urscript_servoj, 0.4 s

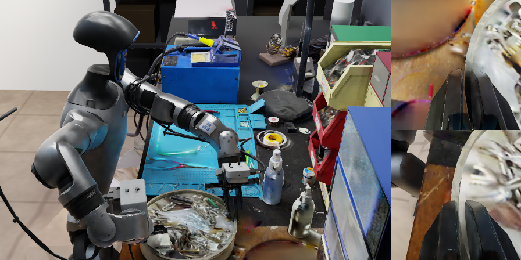R joints 102 -104 -62 12 63 -61 79, 121 -249 52, -9 71 -70, 98 18 6, 5. L joints -107 -17 -55 84 -40 31 -42, 324 -208 51, 12 -74 -66, -98 -18 2, 6. Camera 269 -923 729, -4 84 -54, 100 4 0
servoj([1.7735, -1.8126, -1.0745, 0.2058, 1.0996, -1.0702, 1.3772]) # right
rq_move(240) # right
servoj([-1.8596, -0.2922, -0.9559, 1.4669, -0.6941, 0.5431, -0.7314]) # left
rq_move(237) # left

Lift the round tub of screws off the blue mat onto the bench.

servoj([1.7844, -1.8234, -1.0629, 0.1995, 1.0997, -1.0326, 1.3682]) # right
rq_move(163) # right
servoj([-1.8565, -0.3147, -0.9704, 1.4705, -0.6791, 0.5495, -0.7221]) # left
rq_move(164) # left
